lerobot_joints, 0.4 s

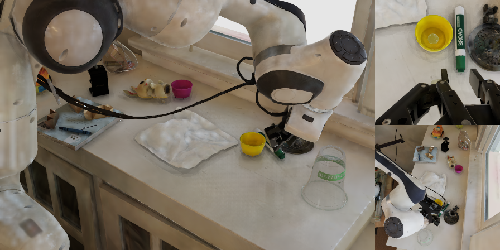R joints -18 9 -24 -116 40 121 67, 515 -312 63, 37 32 -87, 75 -66 7, 34. Camera -409 -484 696, 77 33 -54, 40 -92 0
{"j1.pos": -18.4, "j2.pos": 9.1, "j3.pos": -23.8, "j4.pos": -115.6, "j5.pos": 39.6, "j6.pos": 121.4, "j7.pos": 67.5, "grip.pos": 39}

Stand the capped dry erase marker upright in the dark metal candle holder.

{"j1.pos": -17.7, "j2.pos": 14.2, "j3.pos": -22.8, "j4.pos": -112.9, "j5.pos": 41.0, "j6.pos": 123.0, "j7.pos": 68.3, "grip.pos": 40}
